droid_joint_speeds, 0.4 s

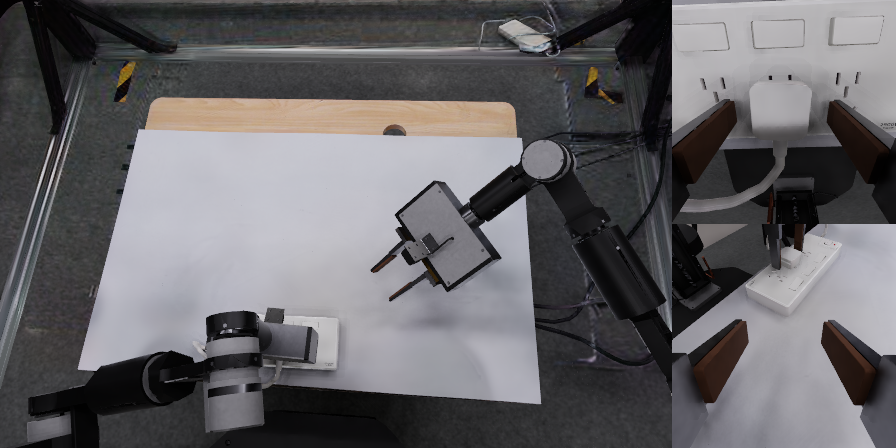R joints 145 -73 -137 -61 100 98 -88, 405 -145 104, -45 67 -59, 83 56 0, 47. L joints -103 -111 165 -96 -7 119 -77, 294 28 44, 1 0 -100, -4 -100 0, 59. Camera 219 -126 857, 35 9 -93, 6 -100 -7

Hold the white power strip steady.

[0.00, 0.00, 0.00, 0.00, 0.00, 0.00, 0.00, 0.36, -0.12, -0.08, -0.12, -0.22, -0.09, 0.33, 0.02, 0.20]
